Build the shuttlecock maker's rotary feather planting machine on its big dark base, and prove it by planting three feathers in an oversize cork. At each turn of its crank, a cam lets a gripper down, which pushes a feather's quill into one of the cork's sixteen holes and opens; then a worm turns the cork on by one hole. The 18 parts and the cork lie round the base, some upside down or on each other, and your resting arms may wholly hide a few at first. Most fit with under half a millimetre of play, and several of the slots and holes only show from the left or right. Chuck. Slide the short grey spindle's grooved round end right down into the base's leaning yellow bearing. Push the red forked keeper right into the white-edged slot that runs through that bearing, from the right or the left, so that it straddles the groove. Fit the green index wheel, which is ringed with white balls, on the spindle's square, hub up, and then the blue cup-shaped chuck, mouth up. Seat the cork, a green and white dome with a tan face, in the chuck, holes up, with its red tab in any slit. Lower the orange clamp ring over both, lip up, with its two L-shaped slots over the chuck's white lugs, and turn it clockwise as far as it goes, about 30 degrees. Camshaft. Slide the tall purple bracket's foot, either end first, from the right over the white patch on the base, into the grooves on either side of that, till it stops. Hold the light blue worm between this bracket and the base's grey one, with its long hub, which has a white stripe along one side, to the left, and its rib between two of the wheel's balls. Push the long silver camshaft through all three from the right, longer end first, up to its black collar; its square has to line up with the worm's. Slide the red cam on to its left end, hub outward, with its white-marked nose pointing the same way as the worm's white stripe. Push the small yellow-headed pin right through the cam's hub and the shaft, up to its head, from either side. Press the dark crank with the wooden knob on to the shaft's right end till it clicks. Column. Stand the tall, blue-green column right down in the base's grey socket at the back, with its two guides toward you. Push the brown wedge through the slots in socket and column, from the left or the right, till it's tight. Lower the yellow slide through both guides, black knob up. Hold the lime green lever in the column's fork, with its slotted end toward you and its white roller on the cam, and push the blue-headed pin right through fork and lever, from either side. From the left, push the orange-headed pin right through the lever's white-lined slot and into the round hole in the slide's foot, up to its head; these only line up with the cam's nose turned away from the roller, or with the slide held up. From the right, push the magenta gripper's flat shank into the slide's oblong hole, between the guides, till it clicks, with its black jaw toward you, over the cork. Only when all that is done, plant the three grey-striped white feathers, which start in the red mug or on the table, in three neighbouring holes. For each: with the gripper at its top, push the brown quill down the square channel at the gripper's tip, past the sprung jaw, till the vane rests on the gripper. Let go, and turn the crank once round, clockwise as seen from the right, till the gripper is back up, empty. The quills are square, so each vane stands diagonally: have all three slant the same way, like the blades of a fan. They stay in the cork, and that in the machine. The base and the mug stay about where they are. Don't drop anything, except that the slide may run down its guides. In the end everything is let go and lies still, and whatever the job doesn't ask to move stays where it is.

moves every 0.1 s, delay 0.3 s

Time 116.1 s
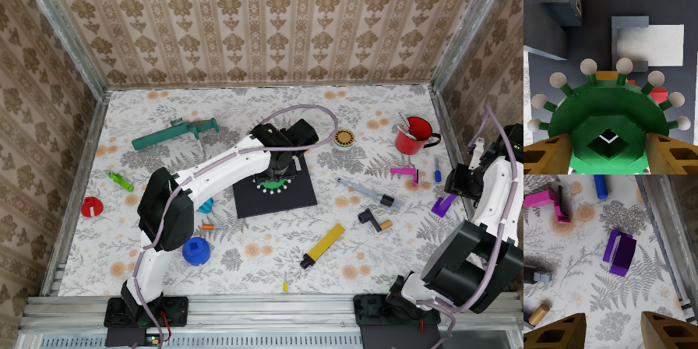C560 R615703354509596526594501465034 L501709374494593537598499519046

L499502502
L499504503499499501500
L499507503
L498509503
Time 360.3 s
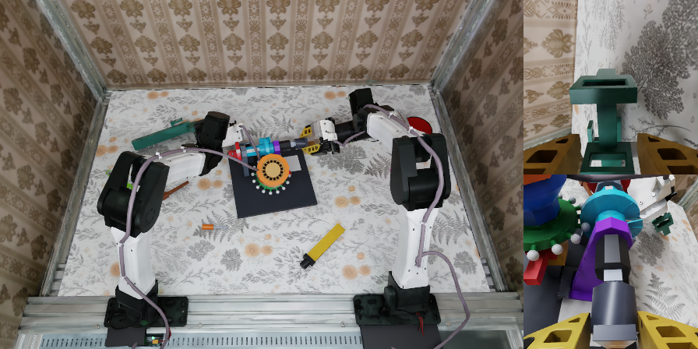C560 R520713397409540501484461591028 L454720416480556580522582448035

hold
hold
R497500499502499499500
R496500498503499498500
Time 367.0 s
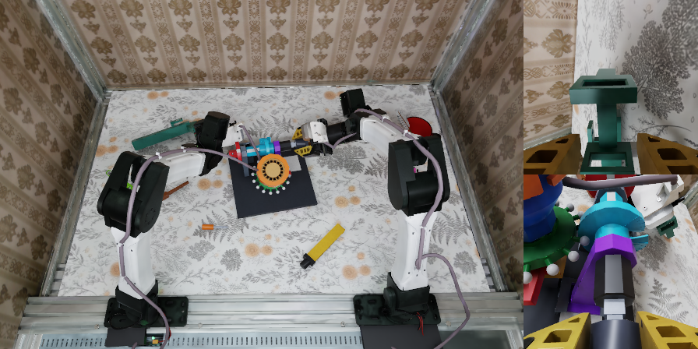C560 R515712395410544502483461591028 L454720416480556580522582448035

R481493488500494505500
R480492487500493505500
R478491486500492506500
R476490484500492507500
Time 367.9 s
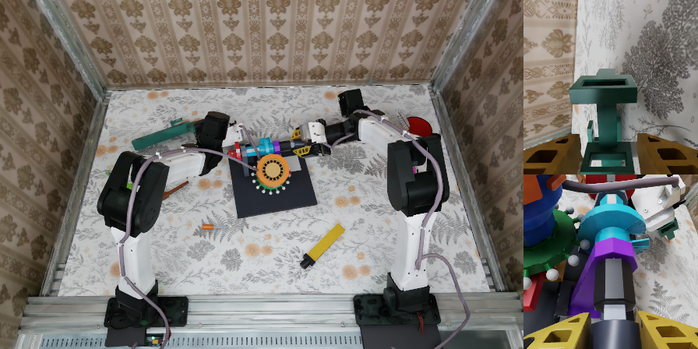C560 R514712395410544502483461590028 L454720416480556580522582448035

R483491487499493506500
R486492489499494506500
R488493491499495505500
R490494492499496504500
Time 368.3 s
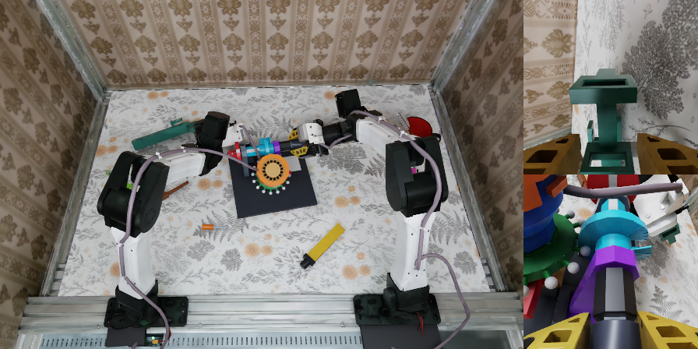C560 R512712395410543502482460590028 L454720416480556580522582448035

R493495494500497504500
R495496496500497503500
R497497497500498502500
R499497499500499502500
R500498500500500501500
R498498499
R498498499
R498498499
R498498499
R498498499
R498498499
R498498499
R498498499
R498498499
R498498498
R498499498
R498499498
R498499499
R499498499
R499499499
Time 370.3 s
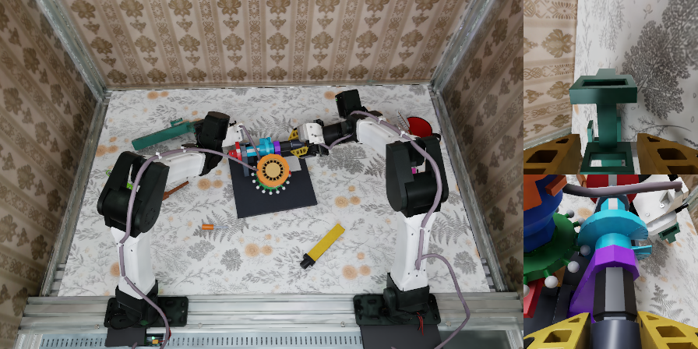C560 R513712395410543502483460590028 L454720416480556580522582448035

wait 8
R496498498
R494498497
R492498496
R490498496
R491498496500500501500
R489497494500498501500
R486496492500497502500
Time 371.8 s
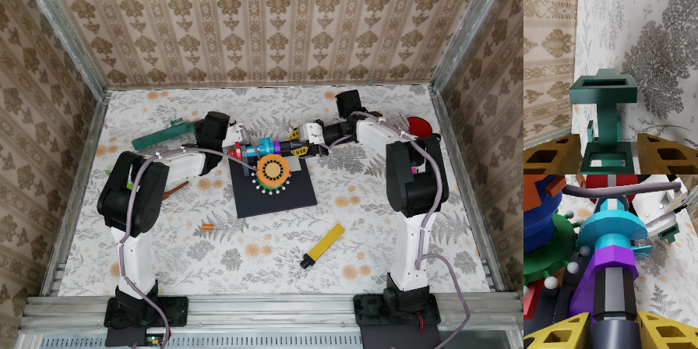C560 R512712395410543502483460590028 L454720416480556580522582448035

R486496492500496502500
R484495490500496502500
R483494489500495503500
R484494489500495503500
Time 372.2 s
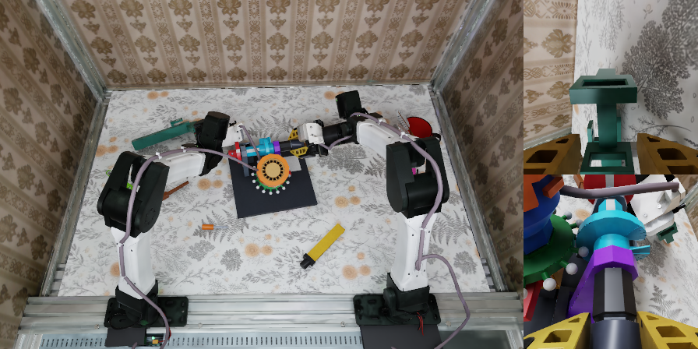C560 R512712395409542503484460590028 L454720416480556580522582448035

R483493487500494504500
R480492485499493504500
R480492485499493504500
R480492485499493504500
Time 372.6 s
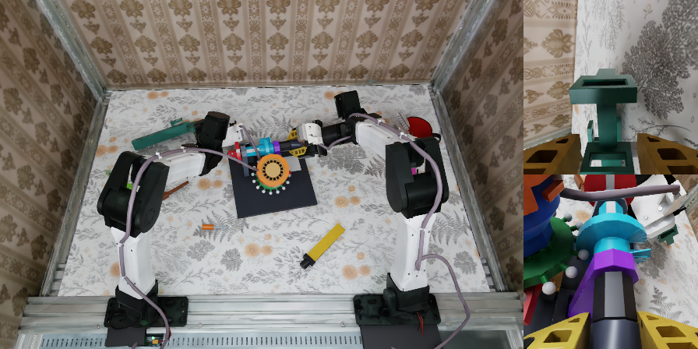C560 R512712394409542503484460590028 L454720416480556580522582448035

R480492485500493504500
R483493487500494504500
R485494489500495503500
R487495491500496502500
R489496492500497502500
R492497494500498501500
R494498495
R496498497500499500500
R498500499500500499500
R498499499
R498500498
R498499498
R498499498
R497499498
R497499499
R498499499
R498499499
R498499499
R498499499
R498499499
R498499499
R498499499
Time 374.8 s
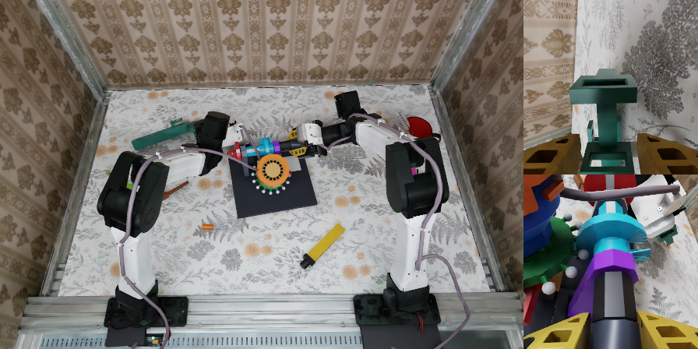C560 R512712394409542503484459590028 L454720416480556580522582448035

R498499499
R498499499
R498499499
R498499499
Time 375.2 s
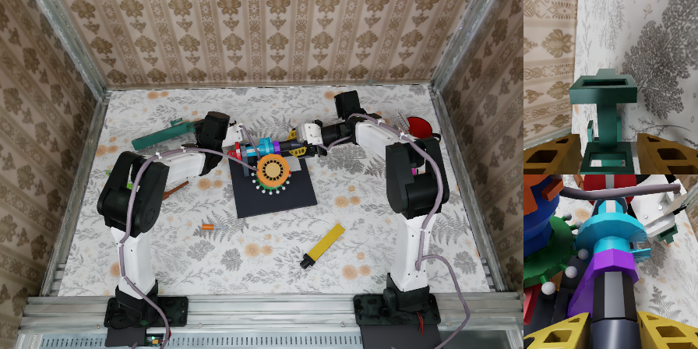C560 R511712394410543504484459590028 L454720416480556580522582448035

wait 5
L497503508501500500511
L495505513501500499511
L496507517501501499507
L495509520
L497510521
L499513520
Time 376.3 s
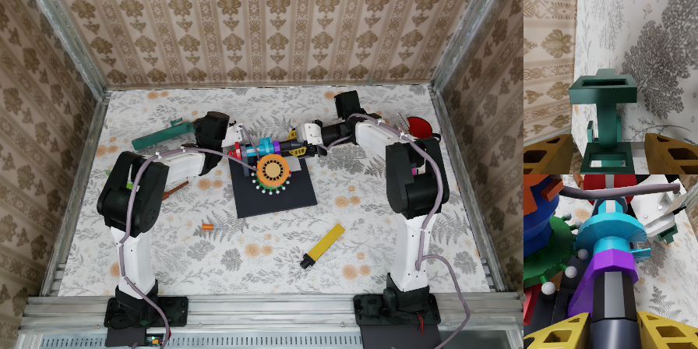C560 R511712394410543504484459590028 L454720417480557580522582447045

L500514518
L499514518
L499512517
L500512516502499500500
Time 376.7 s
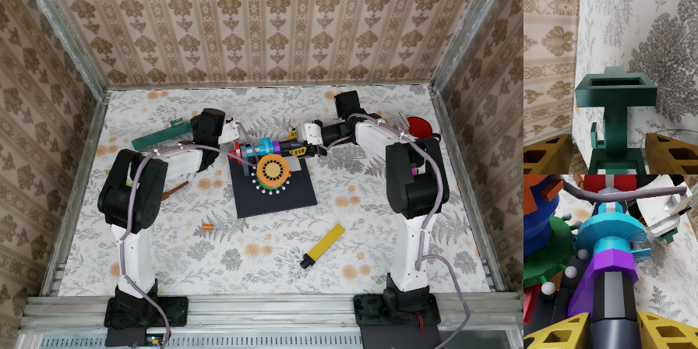C560 R511712394410543504484459590028 L452721420480557580522582447046

L501511515
L501510514
L501509512
L500508511
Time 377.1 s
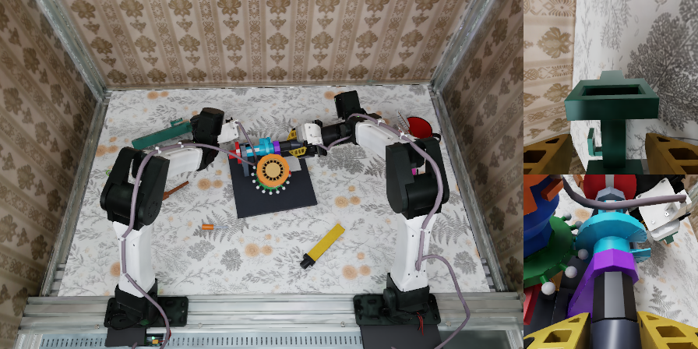C560 R511712394410543504484459590028 L452723421481557580522582447046

L500508511
L500508511
L499507508
L498504505
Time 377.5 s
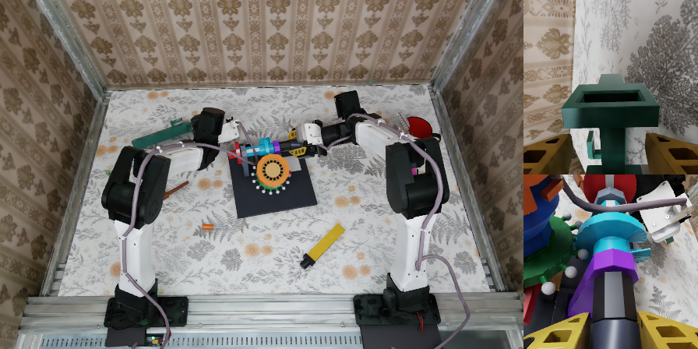C560 R511712394410543504484459590028 L452723422481557580522582447046

L499500503
L500498502
hold
hold
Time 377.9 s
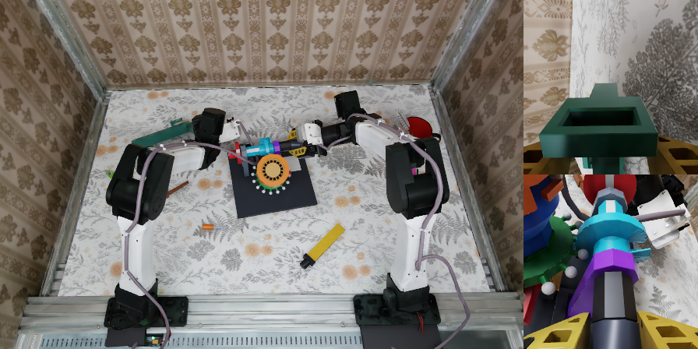C560 R511712394410543504484459590028 L452726424481556580522582448046

L499502499
L499502499
L500502499
L499502499
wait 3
L500500499499500500460
L500500499499500500460
L500500499499500500476
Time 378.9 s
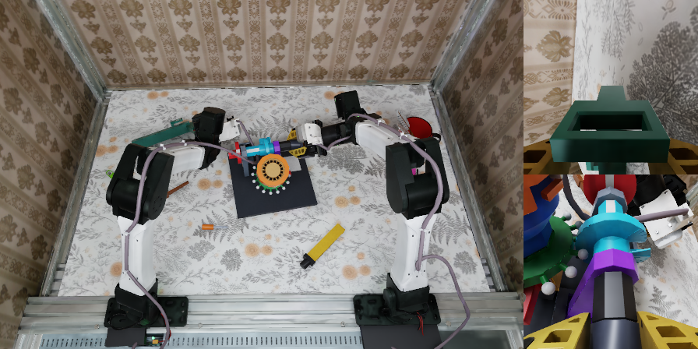C560 R511712394410543504484459590028 L452725425481555581522583449046

L500499499500500500485
L500498500500500500485
L500499500500500500485
hold
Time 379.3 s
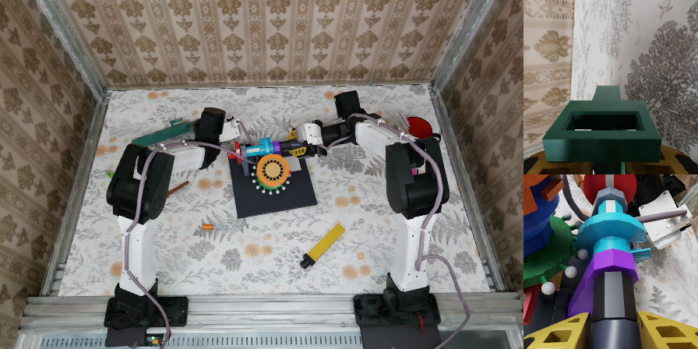C560 R511712395410543504484459590028 L452726425481556581522583448016

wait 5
R501500501501500499500 L501489498499500500490
R503501503501501498500 L502480496498499500490
R503500502501501499516 L503465497501498498490
R502499500501500499516 L504451498506496495490
R504499500501500500511 L504437500511495493490
R518497503 L506429502516494491490
R530496505500502499500 L510426504519494490490
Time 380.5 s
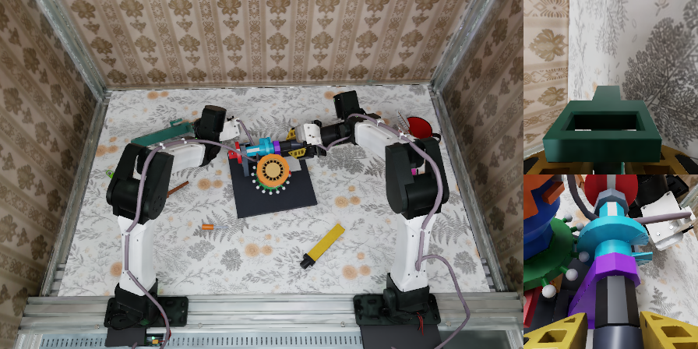C560 R510712394410543503483459590037 L452725424480559578522580445016

R537495504 L513430502521494489490
R541493506500503498500 L515434501521494489490
R544492507499504498500 L517430500523494486490
R543490508499505497500 L519424498526493484490
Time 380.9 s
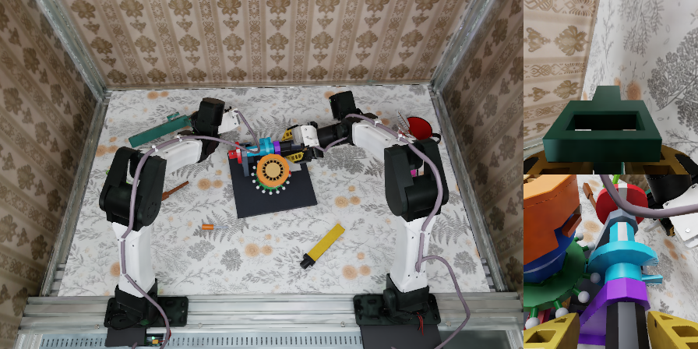C560 R509710390409542499480460589043 L452715424479555581529582451016

R537492507500505497500 L516427498525493485490
R527487505493507496500 L516424495527493483490
R518483505487508495500 L517425491527493481490
R515485507488508495500 L512435492523494483490
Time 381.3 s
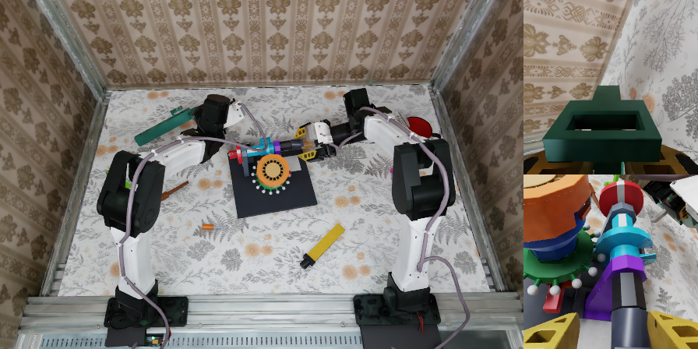C560 R518707390409542499482463591043 L457705424480547586537585462016

R512483511484510494500 L513435487524494481490
R508483513480512492500 L513436484524494479490
R501480520479513491500 L515435479526494477490
R497483524479513491500 L517433475527495475490
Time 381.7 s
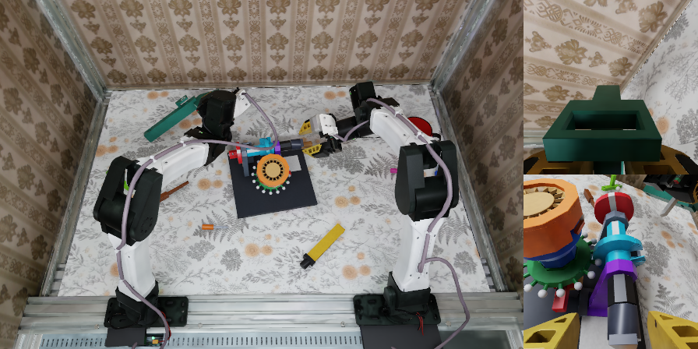C560 R519701390410543498484471594043 L462693423481535592549584477016

R495494526479512491500 L516433473527495473490
R495507529479512491500 L513434472526495472490
R503521524482511491500 L511437470525495471490
R511527519486509491500 L509440468525496470490
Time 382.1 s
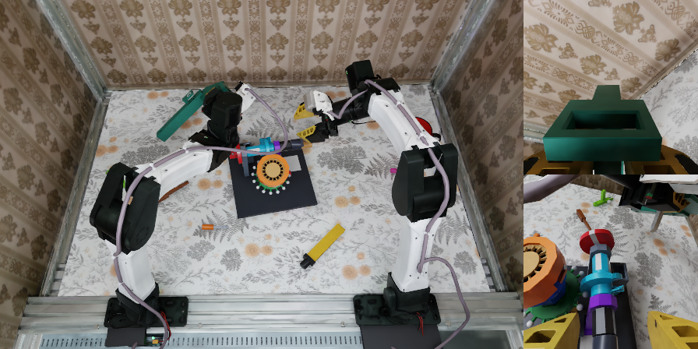C560 R514686394410544499489481598043 L468682419482523596562578492016

R517528516490508492500 L508443466524496469490
R517526518494507493500 L507446466523497469490
R517526518496507493500 L505448465523498468490
R517526518496506493500 L504450463522498468490
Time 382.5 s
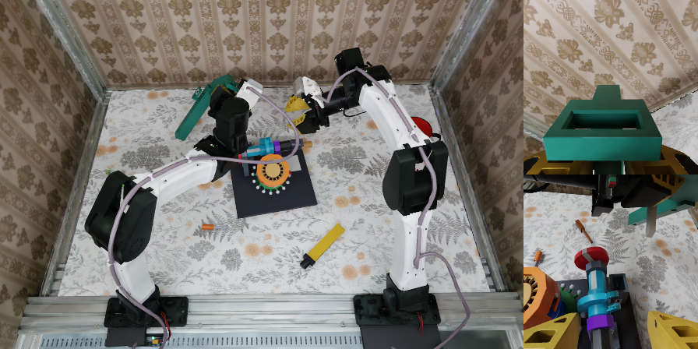C560 R509683396411546496493494600043 L474671412483511598577564507016

R515523516497505494500 L503453462521499467490
R512516512499504496500 L502455461521500467490
R509507506500502498500 L503462462519501467490
R503499502 L502469465517501470490
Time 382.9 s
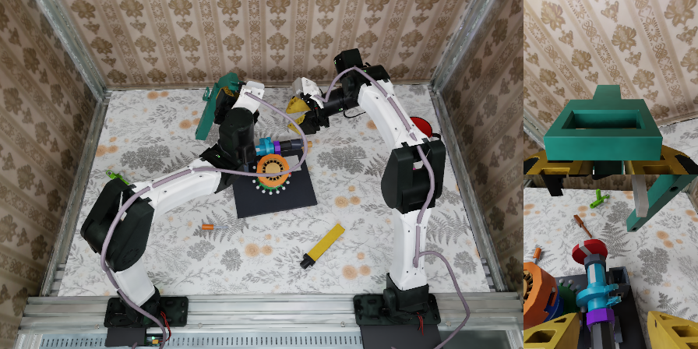C560 R510687398413549497495498600043 L478663405482500598588544517016

L501474472514502475490
R498498499 L500480477512502480490
R499498499 L499484481510502484490
R499498499 L500487483508502487490
